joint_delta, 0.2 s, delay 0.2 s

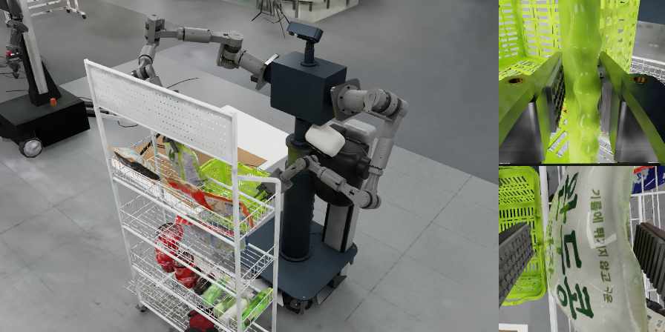R joints -1 42 8 -77 122 72 -51, 480 -220 191, -7 39 -92, 100 1 -8, 66. L joints 54 92 -16 -103 -21 57 70, 218 -35 -126, 8 -60 -80, -11 79 -60, 18. Camera 1488 1054 1192, -61 -55 -56, -67 74 0

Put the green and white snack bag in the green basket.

R499469513425496503520493 L500500500500500500500482
